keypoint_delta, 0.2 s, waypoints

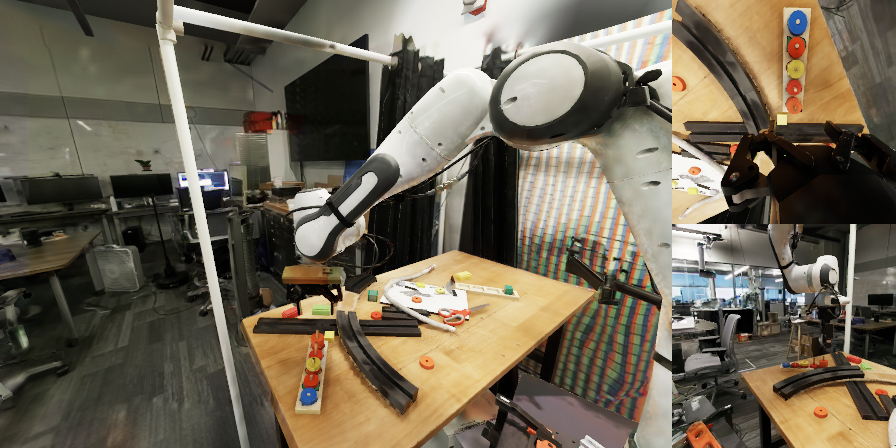R -67 412 628, 0 100 2, -100 0 5, 83. Camera 524, -1 24 97, 100 3 0

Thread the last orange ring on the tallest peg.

R503488493495501494504501494
